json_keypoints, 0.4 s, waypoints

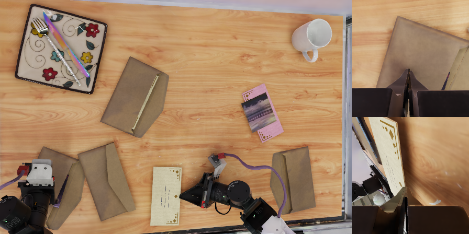R 189 20 23, 15 81 -57, -14 -56 -82, 1. L 262 418 30, 62 3 -78, -7 -99 -9, 0. Camera 448 204 857, -2 -18 -98, 1 -98 18
{"right": {"points": [170.8, -76.5, 92.3, 190.3, 26.1, 32.2, 187.4, 14.2, 14.7]}, "left": {"points": [186.8, 414.6, 124.2, 260.9, 408.2, 29.5, 262.3, 428.0, 31.3]}}

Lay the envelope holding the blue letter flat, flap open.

{"right": {"points": [174.4, -115.5, 90.6, 192.1, -12.6, 30.8, 189.6, -23.6, 14.3]}, "left": {"points": [183.5, 411.7, 134.8, 261.2, 405.7, 43.0, 262.6, 425.6, 45.1]}}
